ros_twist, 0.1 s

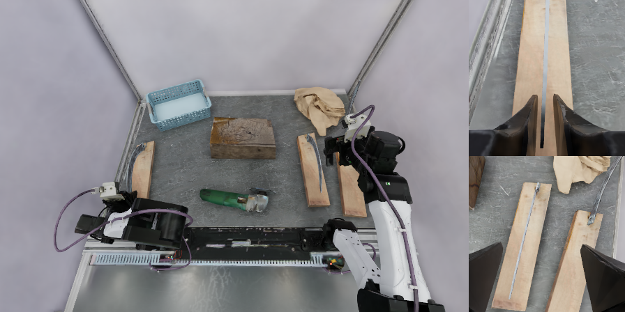R 262 -313 248, 88 7 -47, 17 -97 19, 86. L 167 443 73, 95 8 -29, 11 -99 8, 16. Camera -113 13 855, 49 3 -87, 1 -100 -3

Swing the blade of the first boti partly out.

right_twist: {linear: {x: 0.000, y: 0.000, z: 0.000}, angular: {x: 0.00, y: 0.00, z: 0.00}}
right_gripper: {position: 0.086}
left_twist: {linear: {x: 0.002, y: -0.005, z: -0.005}, angular: {x: -0.04, y: 0.01, z: -0.01}}
left_gripper: {position: 0.014}
